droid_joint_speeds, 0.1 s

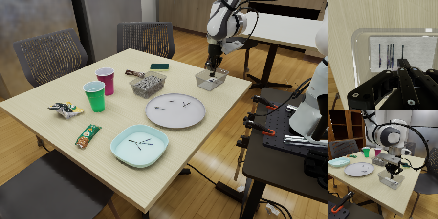R joints -35 25 1 -131 -1 156 -18, 435 -283 55, -1 2 -100, 30 95 1, 3. Camera 215 790 583, 35 -74 -58, -91 -42 -1

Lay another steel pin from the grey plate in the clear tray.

[-0.03, 0.06, 0.03, 0.04, 0.03, -0.03, -0.06, 1.00]
